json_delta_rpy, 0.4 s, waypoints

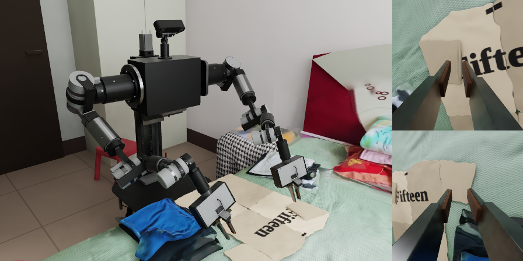R 786 -242 111, 37 31 -87, 3 -94 -33, 23. L 780 161 85, 30 15 -94, -23 -95 -22, 17. Base. Camera 1384 -883 798, -72 60 -34, 64 77 0

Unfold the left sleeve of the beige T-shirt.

{"right": {"position": {"x": 0.3, "y": 0.2, "z": -3.9}, "grip": 0.30}, "left": {"position": {"x": 0.2, "y": 0.3, "z": -4.4}, "rotation": {"roll": 0.0, "pitch": 0.1, "yaw": 0.0}, "grip": 0.21}}
